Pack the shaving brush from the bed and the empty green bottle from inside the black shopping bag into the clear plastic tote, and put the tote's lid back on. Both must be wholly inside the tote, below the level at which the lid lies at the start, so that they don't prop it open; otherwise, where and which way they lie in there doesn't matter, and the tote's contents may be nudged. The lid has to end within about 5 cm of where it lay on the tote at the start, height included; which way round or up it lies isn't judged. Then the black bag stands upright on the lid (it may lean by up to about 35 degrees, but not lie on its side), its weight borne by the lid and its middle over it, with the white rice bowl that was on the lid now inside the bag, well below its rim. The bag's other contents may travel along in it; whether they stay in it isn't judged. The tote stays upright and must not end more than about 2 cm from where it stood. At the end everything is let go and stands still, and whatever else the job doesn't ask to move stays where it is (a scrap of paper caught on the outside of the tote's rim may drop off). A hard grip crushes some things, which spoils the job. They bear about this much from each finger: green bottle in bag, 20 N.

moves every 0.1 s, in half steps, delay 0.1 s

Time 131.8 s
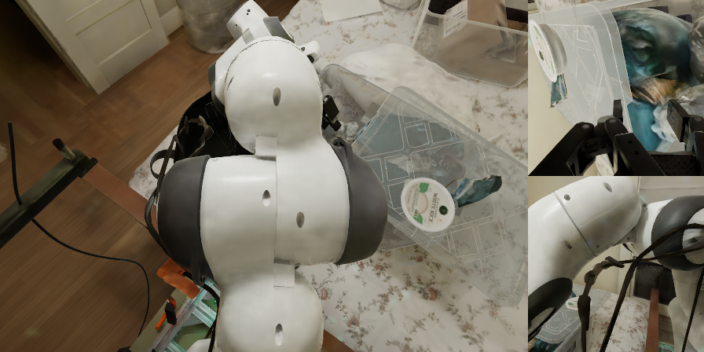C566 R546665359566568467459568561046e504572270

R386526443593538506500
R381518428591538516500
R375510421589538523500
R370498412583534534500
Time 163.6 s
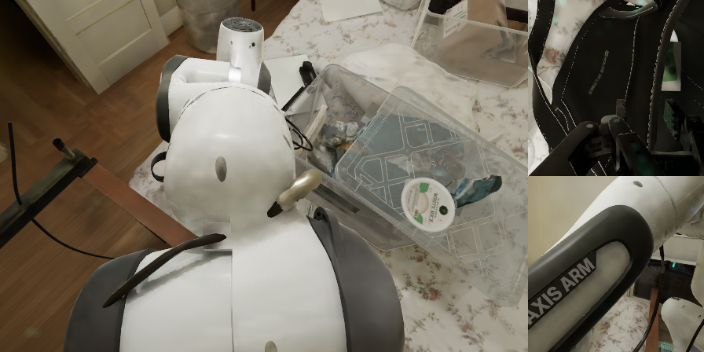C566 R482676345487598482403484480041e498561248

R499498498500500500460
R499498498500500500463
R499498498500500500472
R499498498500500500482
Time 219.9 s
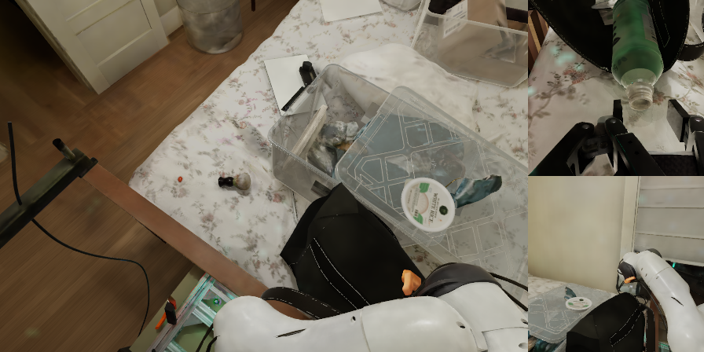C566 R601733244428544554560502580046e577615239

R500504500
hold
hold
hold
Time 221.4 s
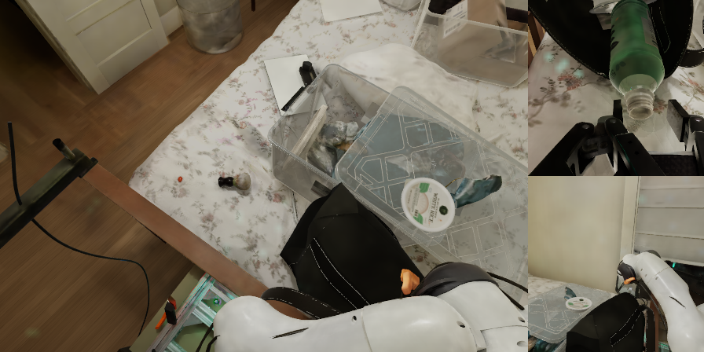C566 R598735248427540555560501580046e578616239

R465526520498502494500
R475520514498502494500
R483512507498502494500
R490506504498502494500
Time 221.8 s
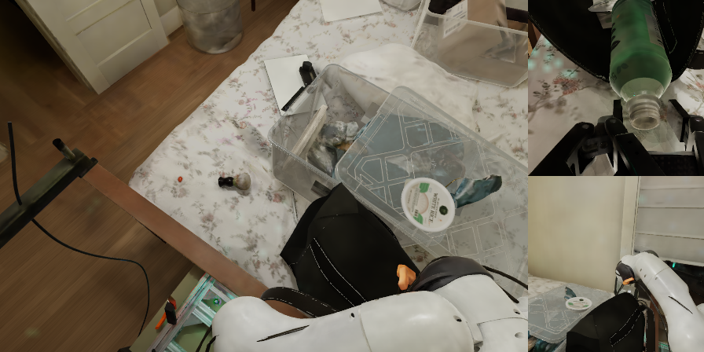C566 R594738250426540554560501580046e577616241

R494504500498504494500
R494504500498504494500
R494504500498504494500
R494502500498502494500
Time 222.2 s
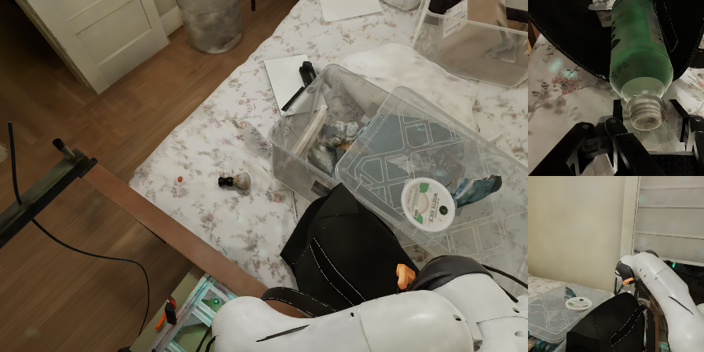C566 R594739250427541555560501580046e577616242

R497498503
R498496504
R498496504
hold
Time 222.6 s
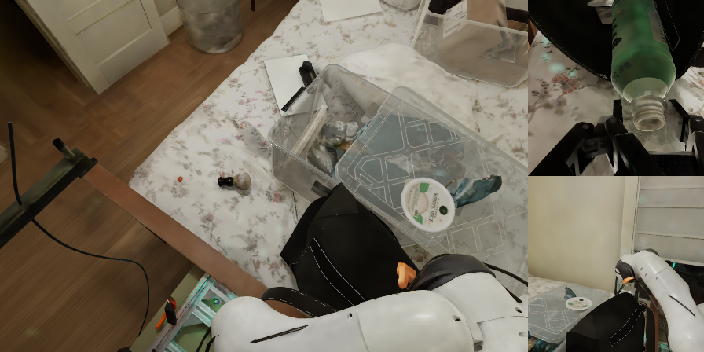C566 R593739250428543555561501579046e576614242

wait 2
R500504497
R502502499
R502502499
R502502499501500502486
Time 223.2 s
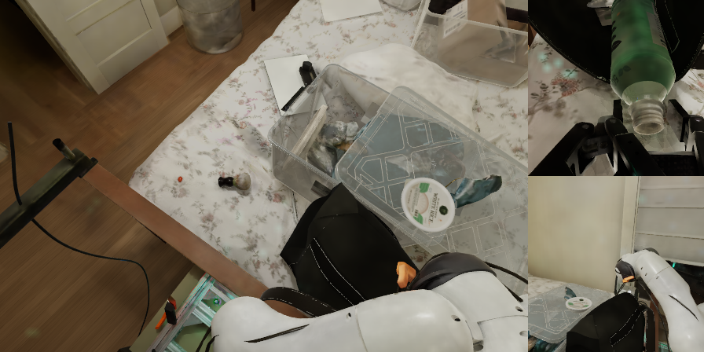C566 R593738251428543555561501579046e576613242

R502502499501500502486
R502502499501500502490
R502502499
R502502499
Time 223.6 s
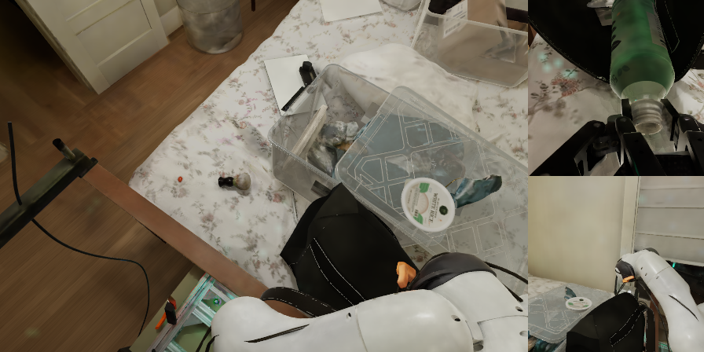C566 R593738251428543555561501579032e576613242

R502502499
R502502499
hold
hold
hold
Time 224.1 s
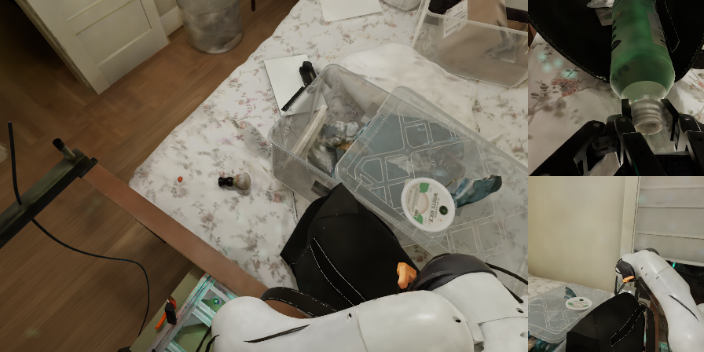C566 R593738251428543555561501579032e576613242

hold
hold
hold
hold
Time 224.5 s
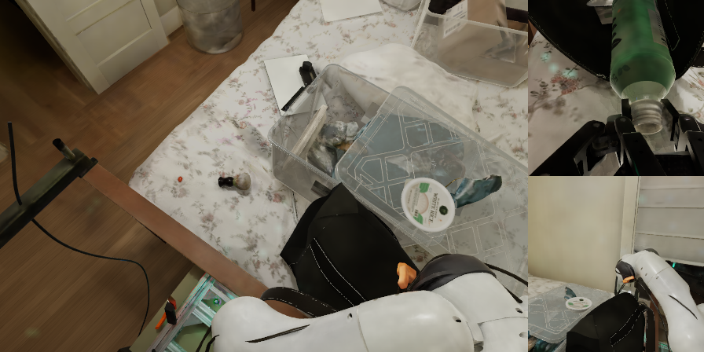C566 R593739251428543555561501579032e576614242

hold
hold
hold
hold
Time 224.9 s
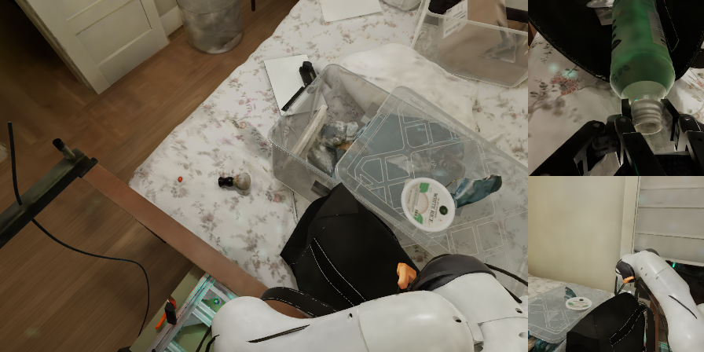C566 R593739251428542555561500579032e577614242

hold
R508498493
R514494488499500498500
R518492484
R521492482497500497500
R521490479
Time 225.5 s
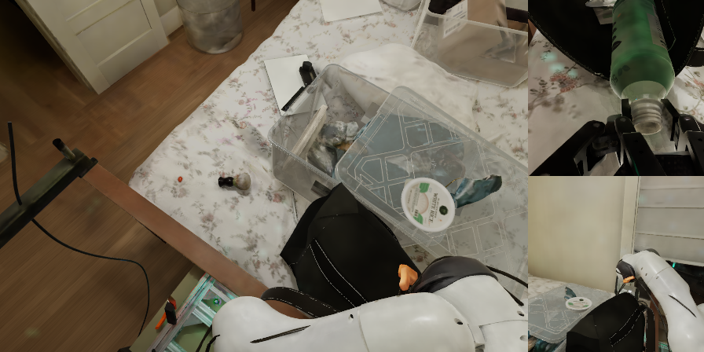C566 R595738250429543556562499579032e577614241

R520490477
R518490479494498500500
R516492478494496500500
R508494482493496501500
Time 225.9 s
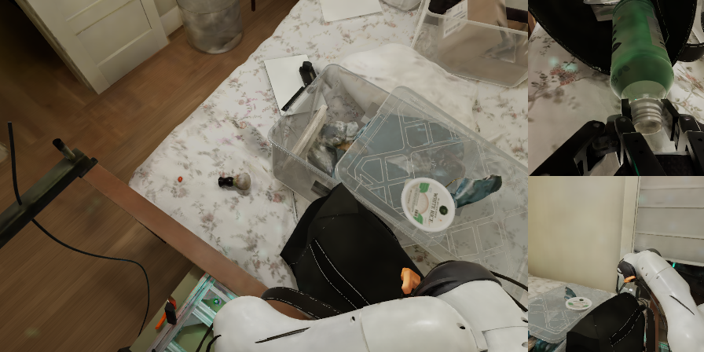C566 R598737248430544557562498578032e577614239

R502496485494496502500
R498498489494496502500
R495498488494496502500
R495500488494496502500
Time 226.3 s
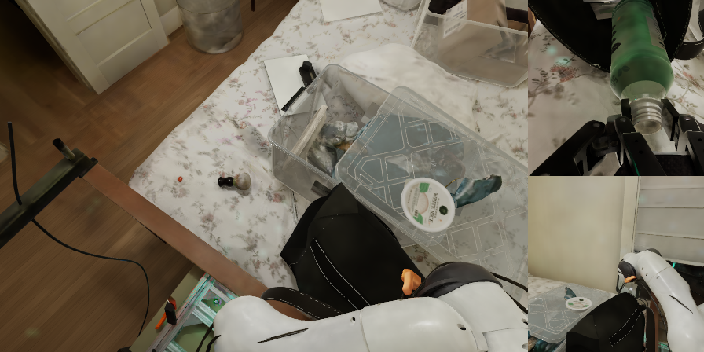C566 R600736247431544557562497578032e577614239

R495500488494496502500
R498500491494496502500
R499500496
hold
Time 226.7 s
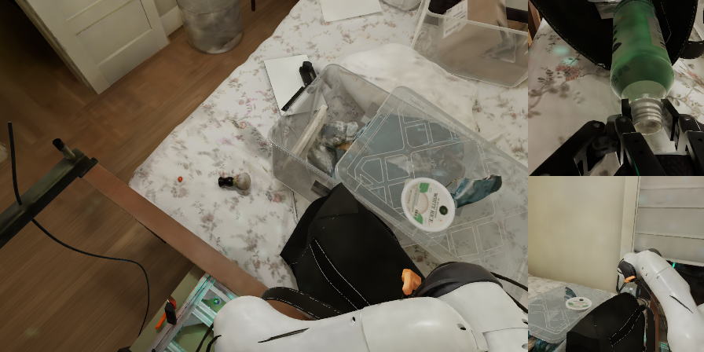C566 R599736246430545555561499579032e577614239

hold
hold
hold
hold
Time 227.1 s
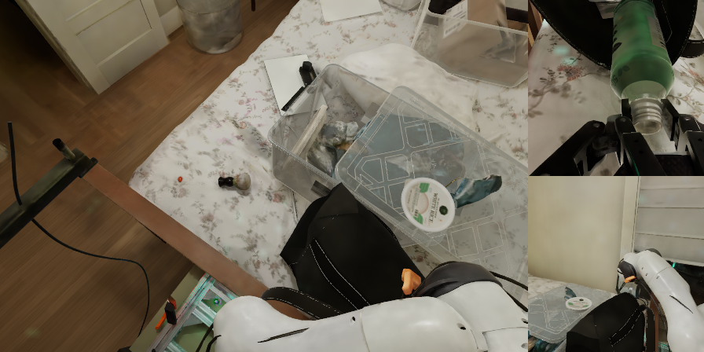C566 R599736246429545554561500579032e577614239

hold
hold
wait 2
R498482501495502491500
R495466504488502484500
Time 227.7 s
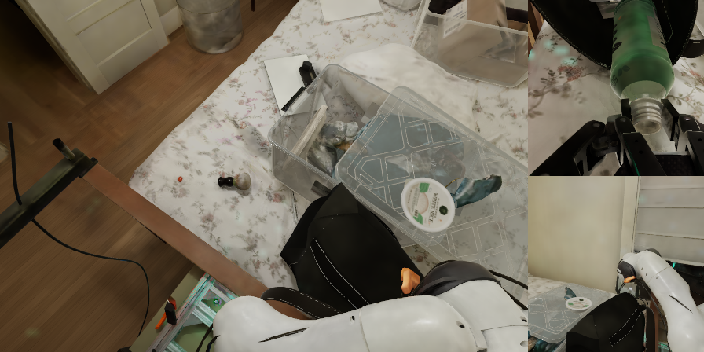C566 R599736246429545554560501580032e577614240

R491448508483502475500
R488434516479502467500
R480424520477502464500
R473420521476504463500
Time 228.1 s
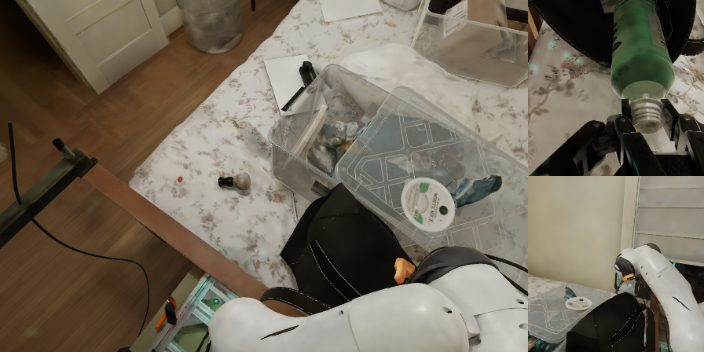C566 R601732245433556548559502580032e572606245

R468420518476504460500
R464422513476504460500
R465422509476504460500
R468422506477506459500
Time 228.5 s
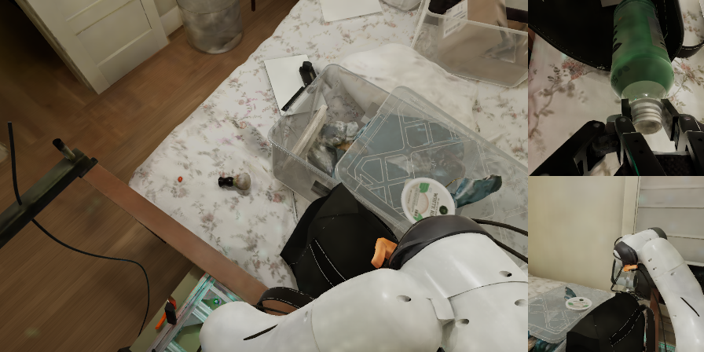C566 R601722247444573539559503581032e559588250

R474424504479506460500
R476424503481504463500
R480426502486504469500
R484428500489504472500
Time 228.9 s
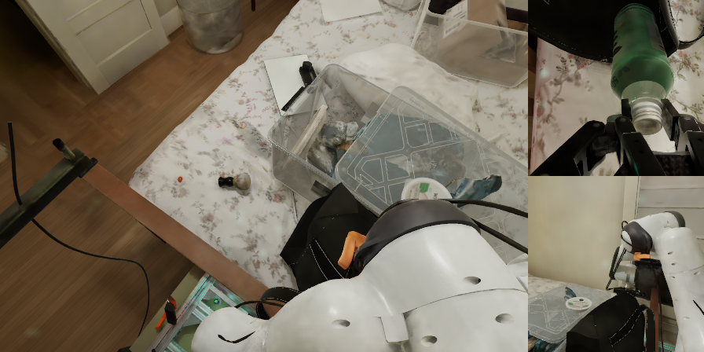C566 R602712246457586527559504580033e544573247

R489430499493504477500
R490432498496504480500
R492432499498502480500
R494434500500502482500
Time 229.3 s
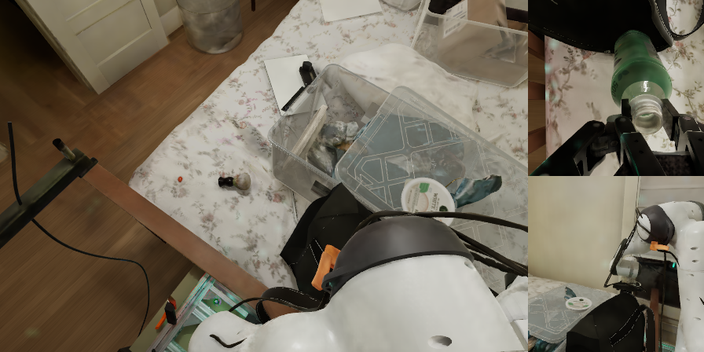C566 R603702244466592520560505580033e533565239

R494434502500502482500
R494434505501502483500
R492436509501502483500
R489438512502502485500
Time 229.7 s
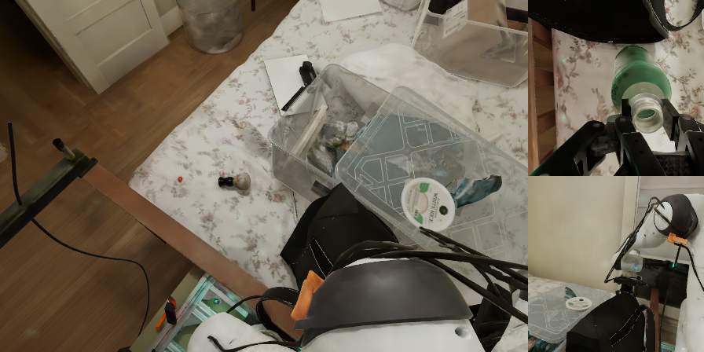C566 R605694241471594516560505580033e526561231

R486444515504500486500
R485450519506500489500
R482468521506500492500
R477482523506498495500
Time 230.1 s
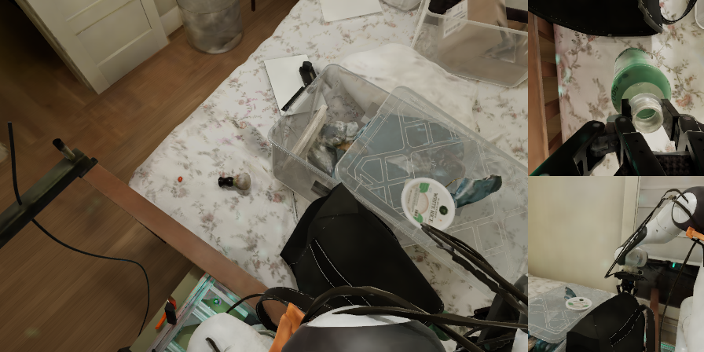C566 R607685240476596514561504579033e520559222

R476494521506498498500
R476498518506498498500
R479500518506498498500
R479500518506498498500
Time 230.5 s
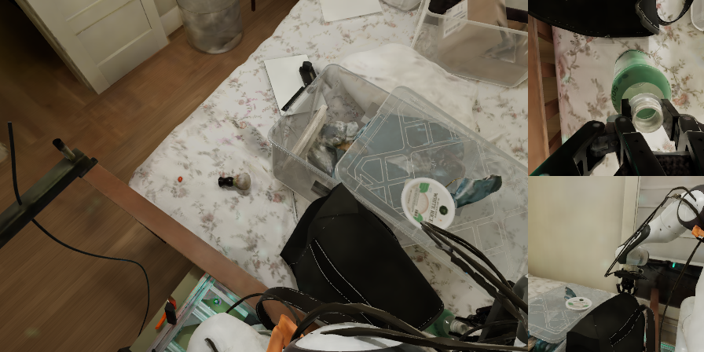C566 R607683241478596515562502579033e517559219

R482498516506498498500
R491498511
R498498504
hold
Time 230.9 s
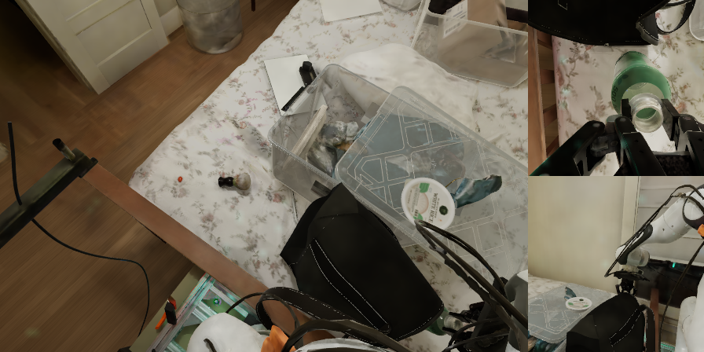C566 R604683243478596517561501579033e516559217

R505502496
R505504496
R505504496
R503504497
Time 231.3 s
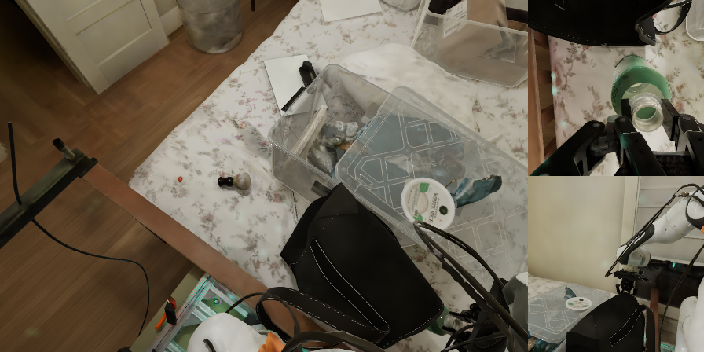C566 R604682243479596518561499579033e515558216

R503504497
R503504497
R503504497
R503504497
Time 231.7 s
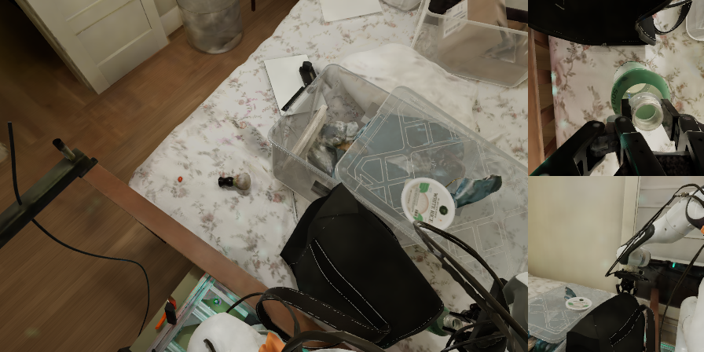C566 R604682243479596518561499579033e515558216

R503502497
hold
hold
R503498500
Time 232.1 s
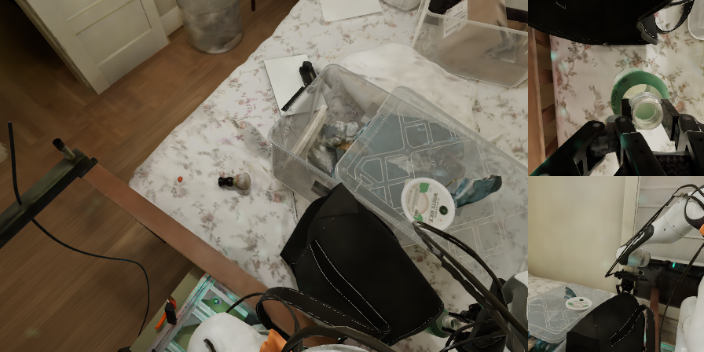C566 R604683243478596517561500579033e515559216

R503496500
R503496500
R503496500
hold
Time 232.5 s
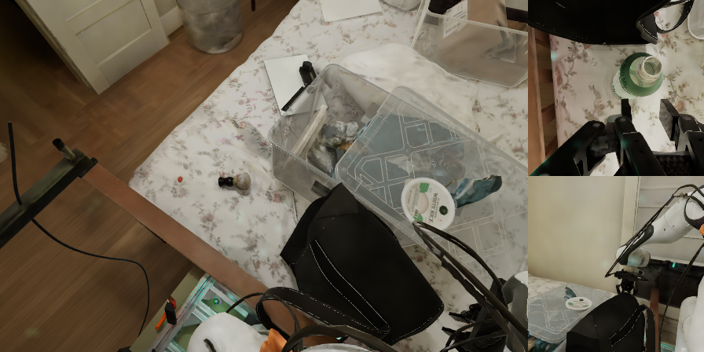C566 R604683243479596517561500579033e515559217

hold
hold
hold
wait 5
R501500502506474500515
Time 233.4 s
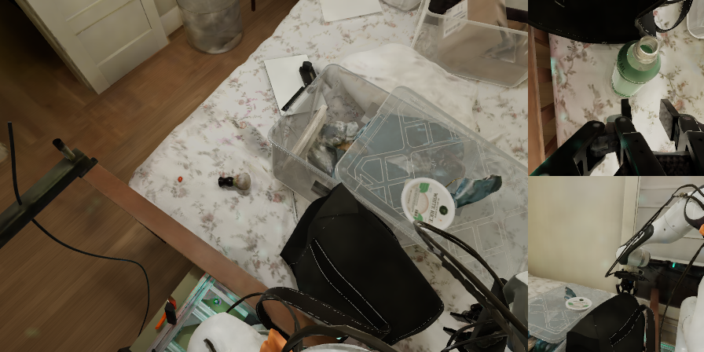C566 R604683243479596517561500579033e515559217

R503498503510450499515
R507496505517418495512
R509496508523398496500
R511496512527384495500
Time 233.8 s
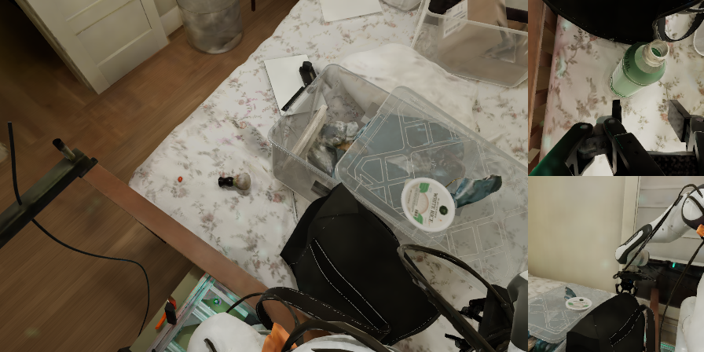C566 R604682242477596515544496590048e516559218

R512498514529378496500
R513500515531376496500
R512502516534376497500
R510504518534376497500
